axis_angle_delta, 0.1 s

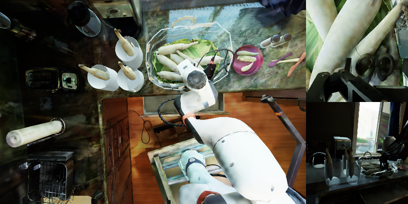R 550 -140 263, 16 -17 -97, -87 45 -22, 79. Camera 490 51 1066, -4 9 -100, -31 -95 -7

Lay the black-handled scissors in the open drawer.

position: 0.6 0.3 -0.1; rotation: -0.12 -0.99 -0.01 1.8; gripper: 7.9
